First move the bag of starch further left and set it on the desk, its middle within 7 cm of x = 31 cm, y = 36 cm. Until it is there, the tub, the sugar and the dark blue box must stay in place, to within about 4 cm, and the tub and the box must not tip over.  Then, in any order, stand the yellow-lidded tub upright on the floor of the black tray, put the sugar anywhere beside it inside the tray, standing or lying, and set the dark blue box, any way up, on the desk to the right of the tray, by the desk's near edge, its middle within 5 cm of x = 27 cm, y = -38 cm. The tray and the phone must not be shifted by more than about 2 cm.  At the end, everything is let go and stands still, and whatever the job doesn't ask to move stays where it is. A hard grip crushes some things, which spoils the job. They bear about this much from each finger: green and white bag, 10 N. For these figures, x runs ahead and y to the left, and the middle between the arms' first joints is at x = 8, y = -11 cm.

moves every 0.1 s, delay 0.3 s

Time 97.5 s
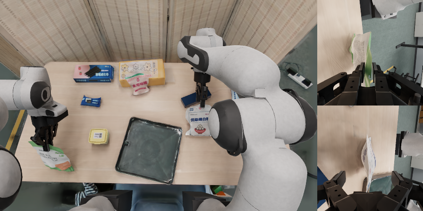C567 R548700335500568427499427432085e555595282 L382688282492570429490428431015e422565245

R495499500 L497501500502502499500
R496500499 L498501499
R497502500 L498501499
R499502501
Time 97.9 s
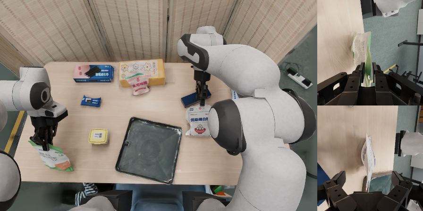C567 R548699336499568427499427432085e555595282 L382688282490571431488430430015e422565243

R500502501
hold
hold
hold
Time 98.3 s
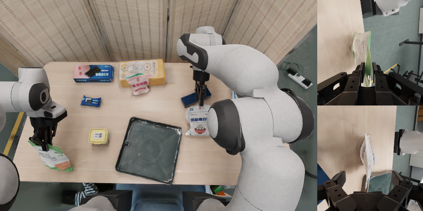C567 R547699336499567426498426433085e554596282 L381689282490572431487431429015e422564243

hold
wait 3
R501507491500500500460 L501499502500500500540
R501514483500500500460 L501498504500500500540
R501520476501500500460 L502491511500500500540
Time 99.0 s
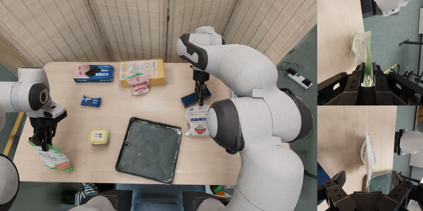C567 R547699336499567426498426433085e554596283 L381689282490572431487431429015e422564243

R501524472501500500460 L502483518500500500540
R501519476502500500460 L512474533502499500540
R501511481503500500460 L523466546504498499540
R500503488504500500462 L546474552512496498534
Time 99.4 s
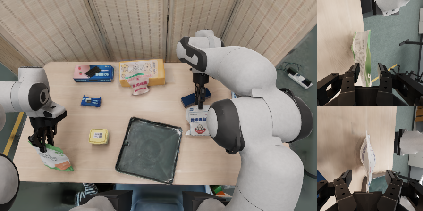C567 R547703333499566425498425434059e554596283 L381688282490572432487431429039e422564243

R500498492504500500472 L565485553519495498525
R500497495504500500481 L578505537528492498518
R500498496504500500489 L583521522536491498509
R500499496503500500493 L582535502540489498500
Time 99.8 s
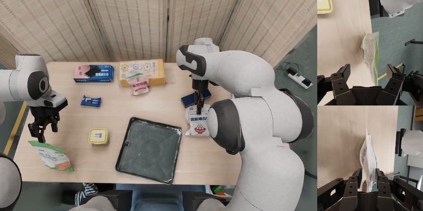C567 R547707329499565424498424435022e554596282 L386683295491578438486437423071e424564242

R500499496503500500495 L580541486542488497500
R500495496503500500495 L569545479537489497500
R500491496502500500495 L559548478531490497500
R501484497 L540542483520492498500
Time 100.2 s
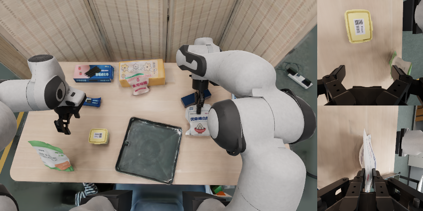C567 R547707329499566425498425434012e554595282 L407691306495594468489467406085e427561232

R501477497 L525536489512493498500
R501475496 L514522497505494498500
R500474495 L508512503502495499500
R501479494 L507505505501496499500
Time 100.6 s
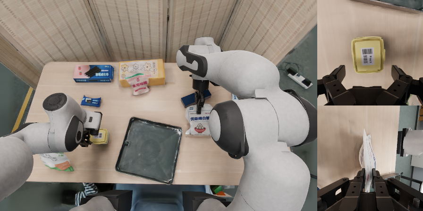C567 R547705329499568427498427432012e554592280 L422706300498600497494497400085e429560222

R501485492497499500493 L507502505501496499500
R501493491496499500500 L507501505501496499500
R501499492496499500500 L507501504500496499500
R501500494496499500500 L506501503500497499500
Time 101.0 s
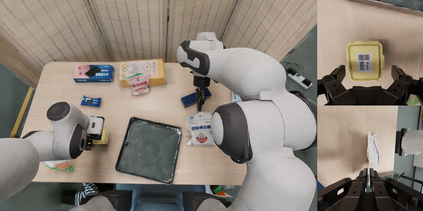C567 R547700330499570428498428430007e554589277 L423710299499600500495500400085e429560225

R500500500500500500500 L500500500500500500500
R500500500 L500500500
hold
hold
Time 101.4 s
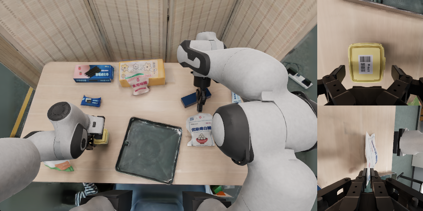C567 R547699328499569428498428431007e554588277 L424710299500600500498500400085e430560225

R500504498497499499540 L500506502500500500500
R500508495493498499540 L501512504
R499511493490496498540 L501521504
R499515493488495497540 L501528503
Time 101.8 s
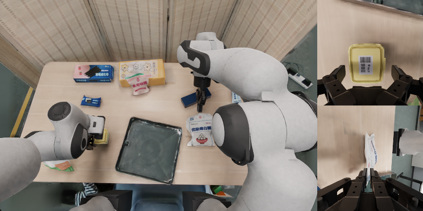C567 R547699328499569427498427431009e554588277 L424710300500600500498500400085e430560226

R500514499491496498540 L501530502
R502511504494497498540 L500529502
R503507507496497498540 L500521502
R504503508497498498531 L499512503
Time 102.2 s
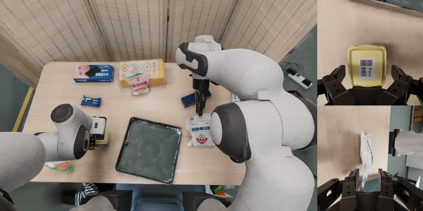C567 R546700324500563423499423437041e554590278 L424715300500600501499501400085e430561232

R504501508498498498522 L499505504
R504502508498498498513 L499501504
R503503507499498498505 L499499503
R502504505 L499499502
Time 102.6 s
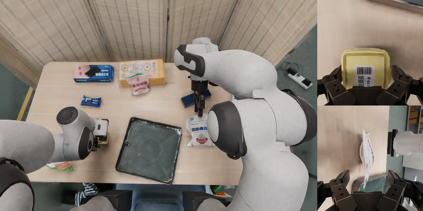C567 R546702324501561421499421439076e553593280 L425721300500600500499500400085e430563241

R500503503
hold
hold
R500498499
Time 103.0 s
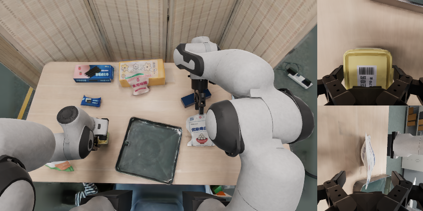C567 R547702326504560420499420440085e553595282 L425721300500600500499500400085e430563241

R500498499
R500498498
R501498498
R500498498
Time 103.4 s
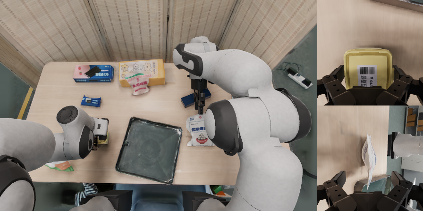C567 R547703326504560420499420440085e553596282 L425721301500600500498500400085e430563241

R500498498
R500498498
R500498498
R501504489500500500460 L499500499499499500475
R502510481500500500460 L499500499499499500475
R502516474501500500460 L499500500499499500479
R502521471502500500460 L499500500499499500487
R502518476502501500460 L499493500500499500494
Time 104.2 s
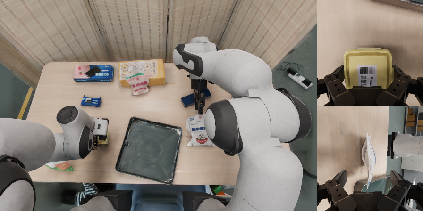C567 R547703326504560420499420440081e553596282 L425721301500600500498500400081e430563241

R502512483502501501460 L499485500500499500494
R501507491503501501463 L499471500500499500494
R501503497503501501472 L499458500
R501502499503501501481 L499454500
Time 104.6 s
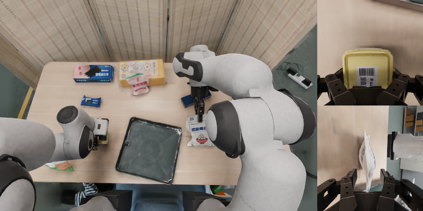C567 R547707318504558419498419442040e553594281 L425721301500600500498500400065e430563241

R501502500503501501490 L498455499
R501502500503501501494 L497467496
R501502500502501501495 L497479494
R500499500502500501495 L496489493
